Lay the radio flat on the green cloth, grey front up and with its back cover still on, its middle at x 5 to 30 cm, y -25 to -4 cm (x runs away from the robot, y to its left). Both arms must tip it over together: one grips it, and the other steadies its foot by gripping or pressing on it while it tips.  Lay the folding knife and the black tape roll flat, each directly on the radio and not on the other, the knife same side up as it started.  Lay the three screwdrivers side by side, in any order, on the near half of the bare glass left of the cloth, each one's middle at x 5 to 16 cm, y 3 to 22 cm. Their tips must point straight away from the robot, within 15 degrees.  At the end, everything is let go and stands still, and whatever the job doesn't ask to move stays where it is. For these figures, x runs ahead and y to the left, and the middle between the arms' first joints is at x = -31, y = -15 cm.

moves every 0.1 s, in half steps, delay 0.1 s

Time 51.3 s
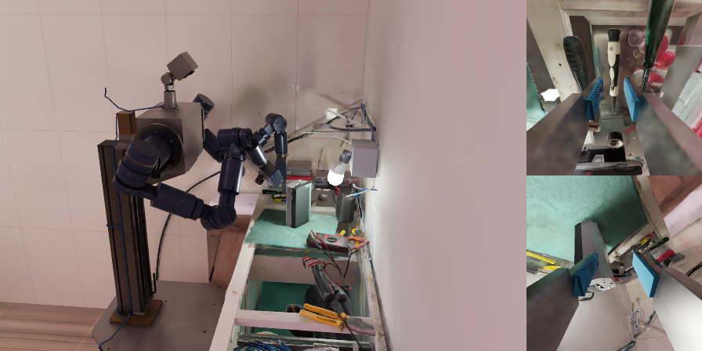C520 R513668679534578553438477575041e467662601 L522703751507600499508500600026e466670745

R566448500487484467500e526456497
R550460497488488477500e520464498
R530476497493492487500e512478501
R510490499497498494500e504492500
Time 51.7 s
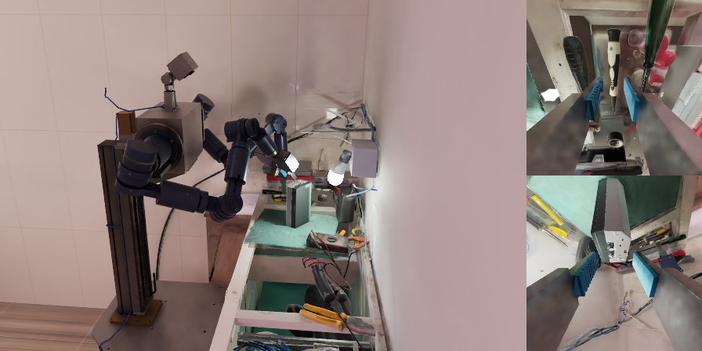C520 R526658679544575550427498568041e473654601 L522703751507600499508500600026e466670745

hold
hold
hold
hold
R505508506500500500540
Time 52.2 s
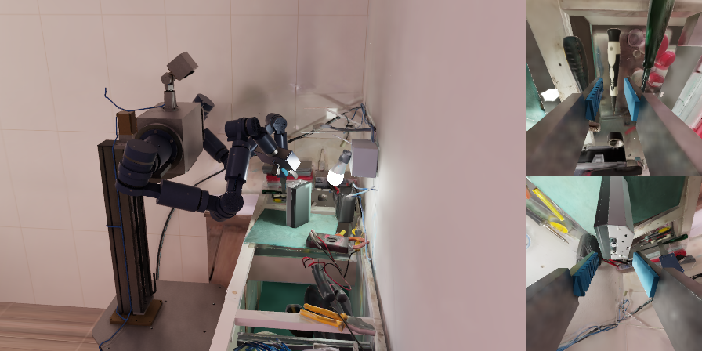C520 R527657679545574550426500568041e473653601 L522703751507600499508500600026e466670745

R509518509500500500540
R509518509500500500532
R509520509500500500511
R509520509e488520517
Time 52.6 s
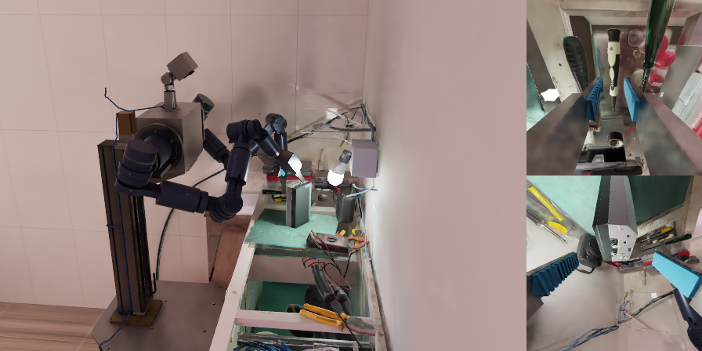C520 R528660680545574549427500568090e472654601 L522703751507600499508500600026e466670745

R509520509e486520519
R507522509
R507520507
R505512506
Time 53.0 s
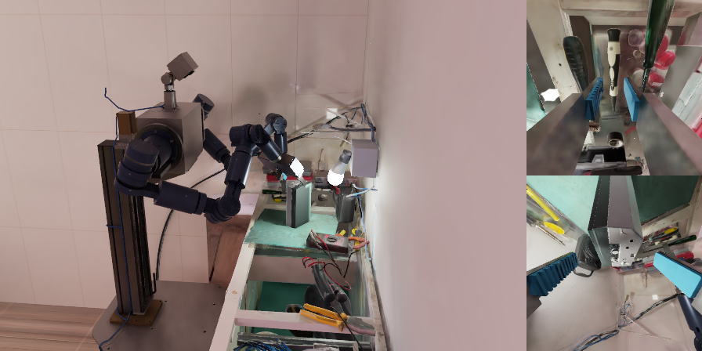C520 R530665682546574549427500568091e470657604 L522703751507600499508500600026e466670745

R505510506
R507514505
R505514506
R505512506
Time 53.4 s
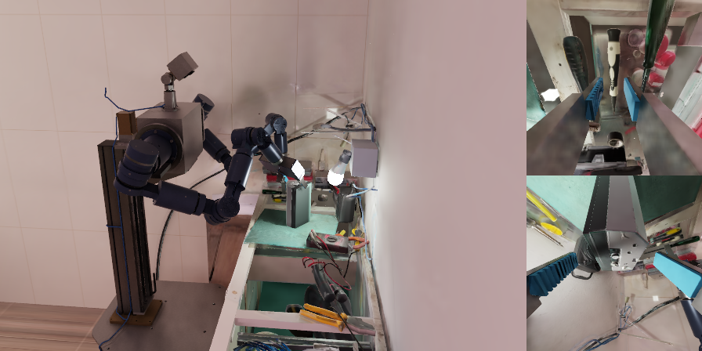C520 R532667683546574549427500568091e469658604 L522703751507600499508500600026e466670745

R505510506
R505510506
R502510504
R502508504
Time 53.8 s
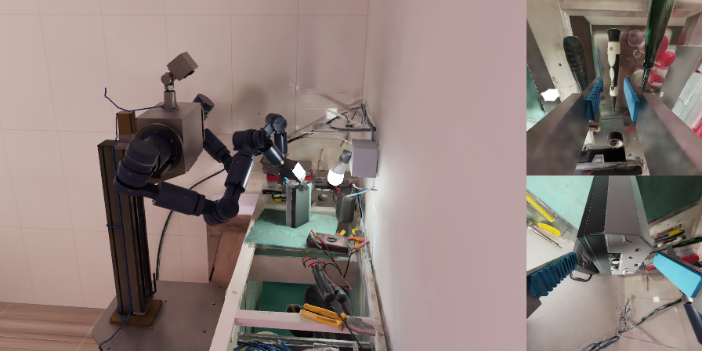C520 R533670684546574549427500568091e469659604 L522703751507600499508500600026e466670745

R504508504
R502508504
R502506502
R502506502
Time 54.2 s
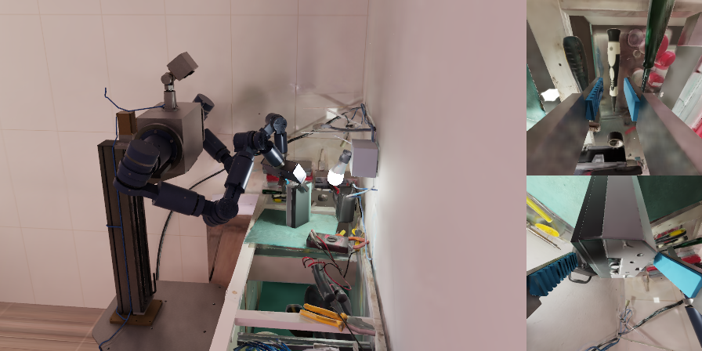C520 R533671685546574549427500568091e468660604 L522703751507600499508500600026e466670745

R502506504
R502504502
R500504502
R500504502
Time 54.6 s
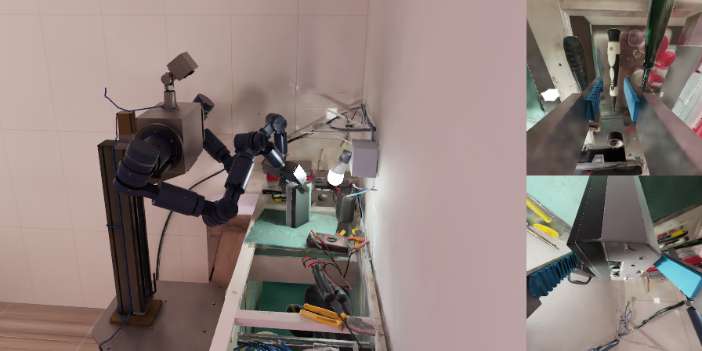C520 R534672685546574549427500568091e468660605 L522703751507600499508500600026e466670745

R502504502
R502504502
R500504502
R500504502
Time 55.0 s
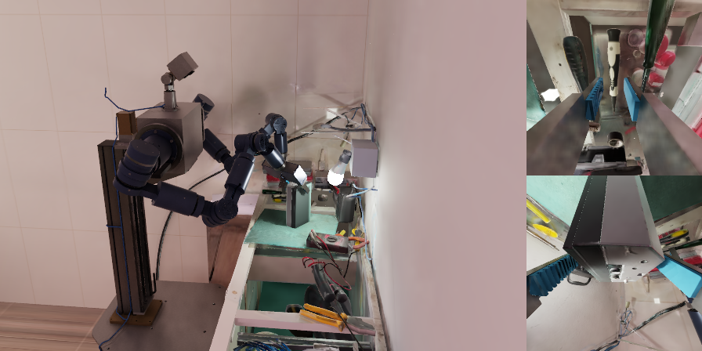C520 R534673686546574549427500568091e468661605 L522703751507600499508500600026e466670745

R502504502
R502504502
R502504502
R500504502
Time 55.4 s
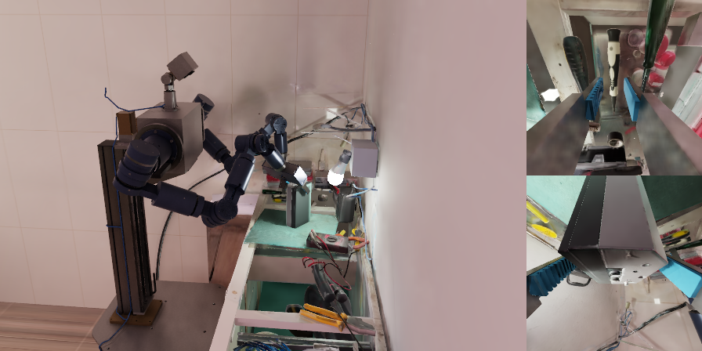C520 R534674686546574549427500568091e468661605 L522703751507600499508500600026e466670745

R500504502
hold
hold
hold
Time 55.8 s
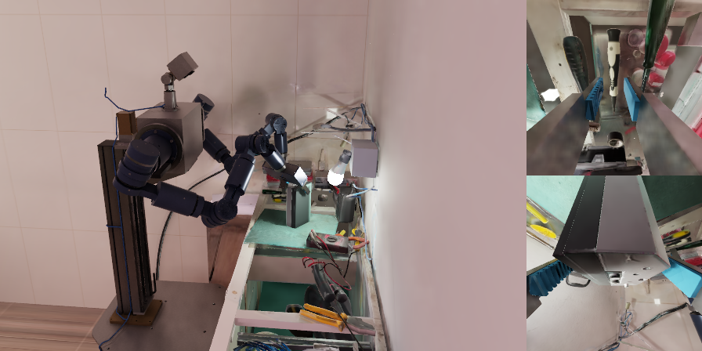C520 R534675686546574549427500568091e468661605 L522703751507600499508500600026e466670745

hold
R500500500500500500460
R500500500500500500460
R500500500500500500460
R500500500500500500460
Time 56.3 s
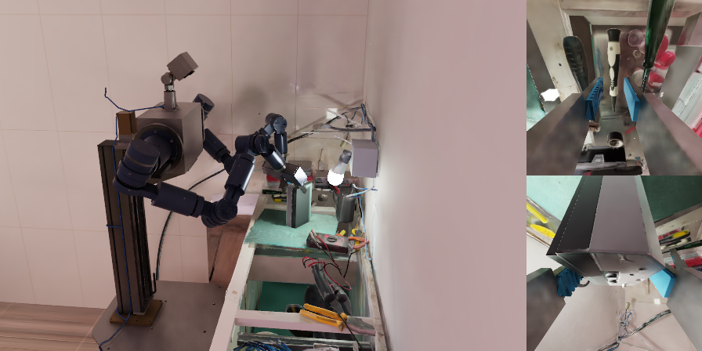C520 R534675686546574549427500568059e468661605 L522703751507600499508500600026e466670745

R500500500500500500460
R500500500500500500460
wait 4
R500492500
R500484500
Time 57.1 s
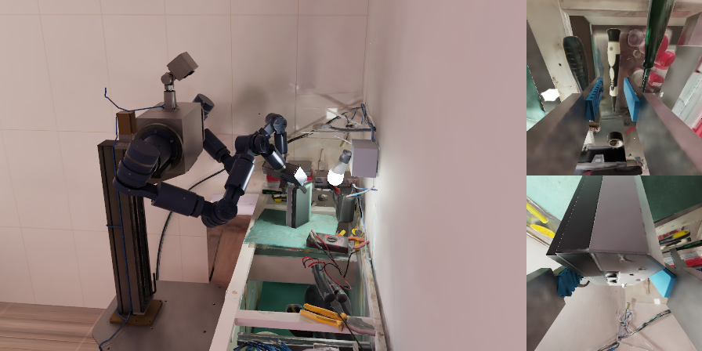C520 R534675686545574549427500568059e468661605 L522703751507600499508500600026e466670745

R500482500
R500480500
R500488500
hold
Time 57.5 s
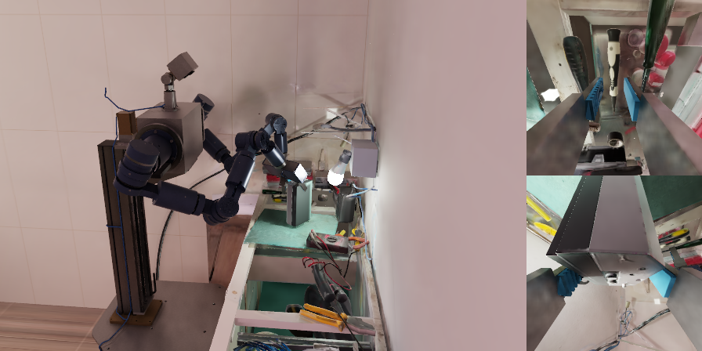C520 R535672686546575549427500568059e469659606 L522703751507600499508500600026e466670745

hold
hold
R496500504e500498502
R487498515500504502490e503492508
R477498528498510504490e504484518
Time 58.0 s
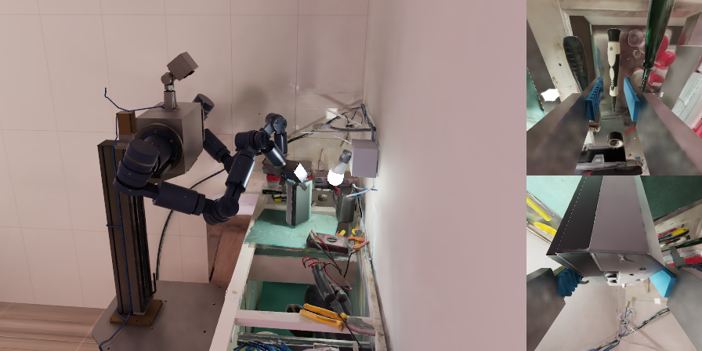C520 R533672687546575548428499569059e469658607 L522703751507600499508500600026e466670745

R466498540496514504490e503480528
R456496546496516502490e501478532
R452496547498518500490e501476532
R452498545500520498490e499476534
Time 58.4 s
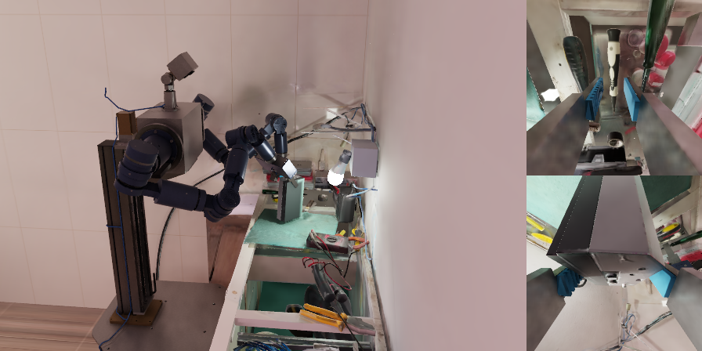C520 R525671695548577542436498577059e469654612 L522703751507600499508500600026e466670745

R454498541500520496490e497476534
R457498534500518496490e497476532
R465498528502516496490e497480528
R474500521502512496490e496486520
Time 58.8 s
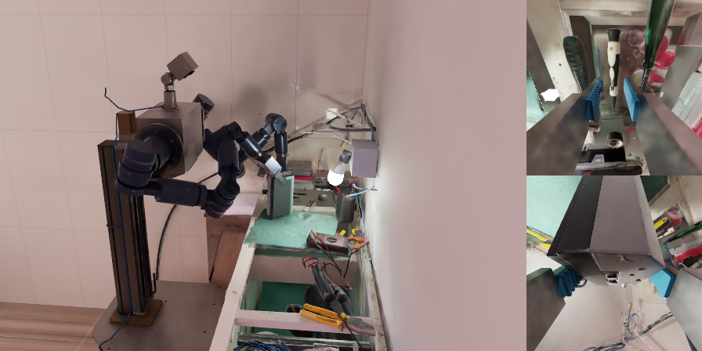C520 R516671703556576534449499586059e469649619 L522703751507600499508500600026e466670745

R485500512500506496490e497492512
R494500505e498496504
hold
hold
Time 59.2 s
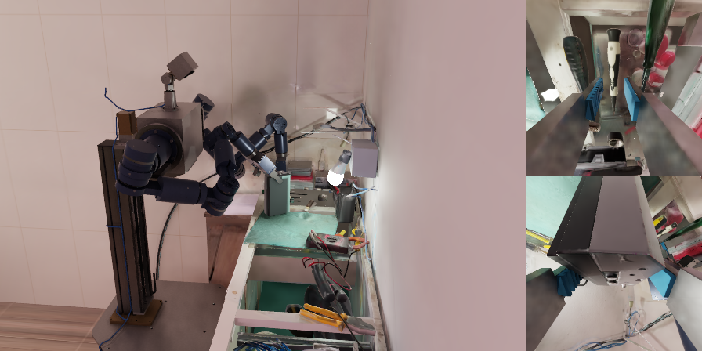C520 R513671706559575531453500588059e468647621 L522703751507600499508500600026e466670745

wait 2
L502500498500502498500e500502502
L505500491497506494500e494510505
L507502485495510488500e487518509
L508500477492516483500e479528514
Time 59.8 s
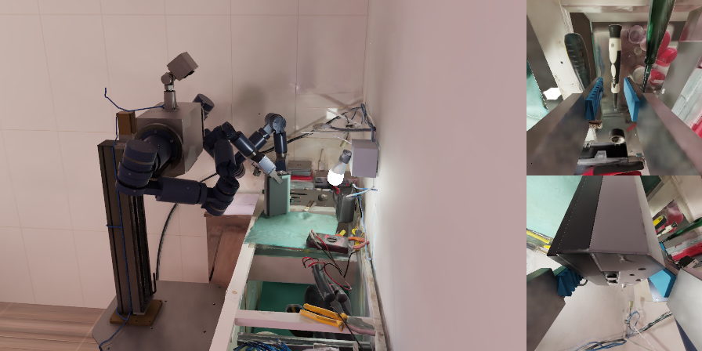C520 R513671706559575531453500588059e468647621 L523702749512599497512502599026e464672746

L507498467492522479500e474534519
L500494460490526475500e468540523
L491492451489532473500e462542526
L480488442491536473500e458542526
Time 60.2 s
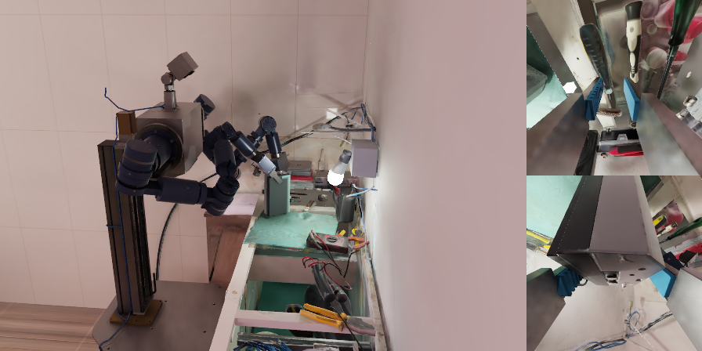C520 R513671706559575531453500588059e468647621 L524700741529595486532505595026e458679751

L468486437490538475500e456540526
L455486434490538477500e456536526
L447484435492538479500e456532526
L442486439492536483500e460528524
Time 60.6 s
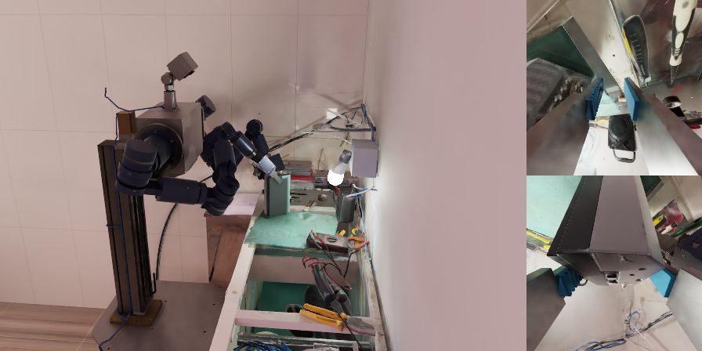C520 R513671706559575531453500588059e468647621 L516697728538588471556503583026e450686755

L445490447493530487500e466522521
L454492460495524490500e473516515
L472496479497514494500e483510510
L489498493e492504505
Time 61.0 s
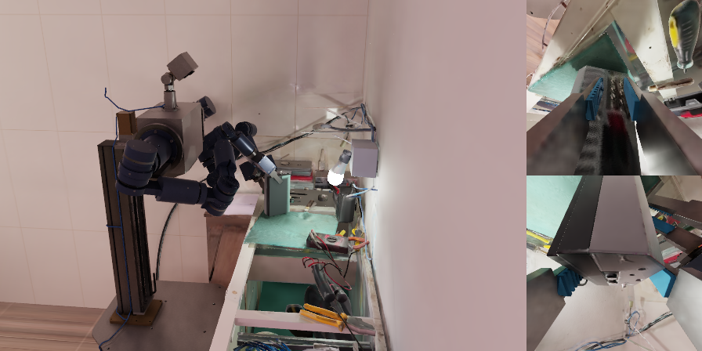C520 R513671706559575531453500588059e468647621 L506695718539582459572500569026e444690759

L496500498
hold
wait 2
R500504500 L502510496
R500508500 L505522491
